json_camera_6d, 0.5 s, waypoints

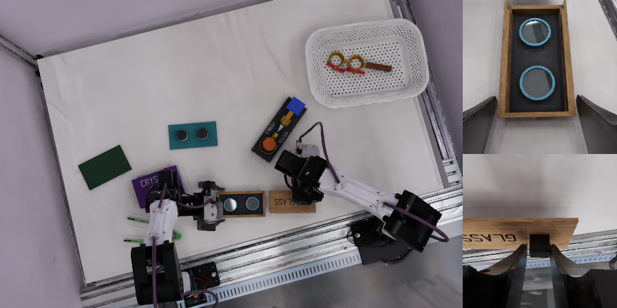R 212 133 1265, 4 25 97, 100 -2 -4, 20. L -27 149 1286, 91 2 42, 2 100 -9, 86. Camera 1322, 0 -9 -100
{"right": {"position": [0.212, 0.133, 1.265], "rotation": [-0.008, -0.968, 0.250, 0.999, -0.019, -0.040], "gripper": 0.020}, "left": {"position": [-0.027, 0.149, 1.286], "rotation": [0.424, -0.090, -0.901, 0.019, 0.996, -0.090], "gripper": 0.086}}

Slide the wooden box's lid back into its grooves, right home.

{"right": {"position": [0.203, 0.136, 1.269], "rotation": [-0.023, -0.964, 0.266, 0.999, -0.028, -0.015], "gripper": 0.009}, "left": {"position": [-0.027, 0.149, 1.286], "rotation": [0.423, -0.090, -0.902, 0.020, 0.996, -0.090], "gripper": 0.086}}
